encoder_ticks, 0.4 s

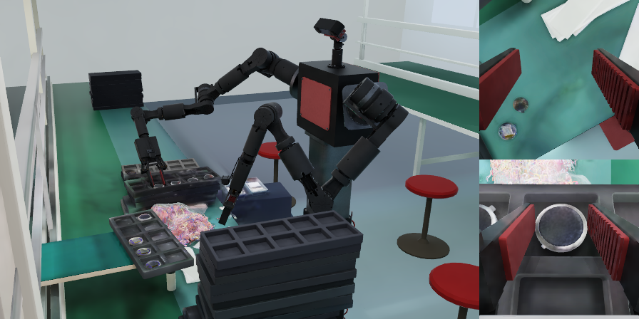R joints -58 58 111 -36 71 102 -113, 580 -320 133, -9 70 -71, 99 13 0, 45. L joints 44 93 -89 -109 -17 125 -12, 482 293 245, 29 -17 -94, -50 -86 0, 61. Camera 938 1675 970, -32 -88 -34, -94 34 0
1390,2710,3310,1639,2853,3208,765,45,2552,3103,1034,812,1853,3474,1913,61

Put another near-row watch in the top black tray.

1390,2710,3310,1638,2853,3208,765,44,2552,3103,1034,812,1853,3474,1913,62
